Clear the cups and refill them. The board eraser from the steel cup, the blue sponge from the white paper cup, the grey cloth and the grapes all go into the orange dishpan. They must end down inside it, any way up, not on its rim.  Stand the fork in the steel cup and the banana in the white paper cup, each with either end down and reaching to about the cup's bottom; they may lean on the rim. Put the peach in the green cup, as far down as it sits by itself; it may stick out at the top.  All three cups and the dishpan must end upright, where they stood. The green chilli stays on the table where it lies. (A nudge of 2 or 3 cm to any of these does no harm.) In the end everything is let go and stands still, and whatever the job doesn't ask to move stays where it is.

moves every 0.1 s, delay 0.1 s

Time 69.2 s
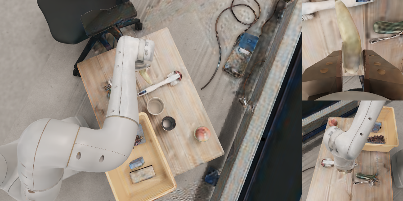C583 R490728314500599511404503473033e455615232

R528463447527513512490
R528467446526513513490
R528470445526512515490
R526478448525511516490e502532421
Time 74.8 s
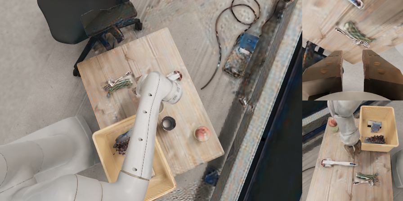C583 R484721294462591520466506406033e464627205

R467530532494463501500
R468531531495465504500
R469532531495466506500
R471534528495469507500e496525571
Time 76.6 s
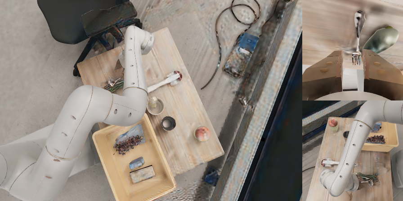C583 R459761316455583467558500419033e465653263

R495520495e497500508
R497513496
R497506498500500500468
R499503499500500500468
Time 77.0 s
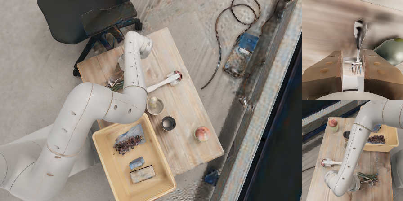C583 R458769315454583467558500419026e464655265

R500500500500500500482
hold
hold
hold
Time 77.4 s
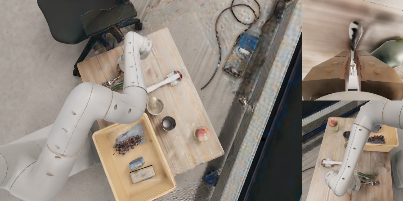C583 R457769315454583467558500419004e464654265

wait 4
R500491499
R501481499
R504462497500501498497
R507449495500502496497
R515438490501502492497e487445479
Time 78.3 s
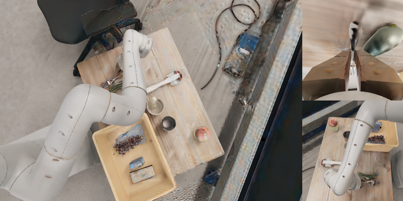C583 R458760313456583466558498418004e463648262

R521434484501503488497e483439474
R529436479501505483497
R533441474501505481497
R540447468501506479497
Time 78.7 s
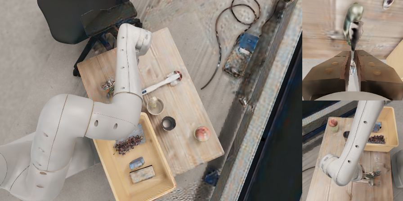C583 R467736305470590468552487416004e458627251

R543452465502507477497
R544458462503508475497e476454457
R545462460504508475497e475458457
R546465459504508475497
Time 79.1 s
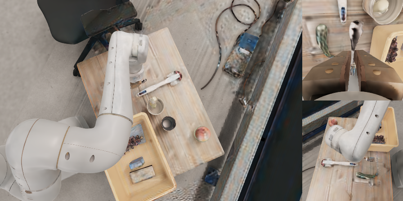C583 R485719290499596471536474411004e450609235

R545469459505508475497
R546472457506509475497
R546473456507509475497
R546478455507508475497
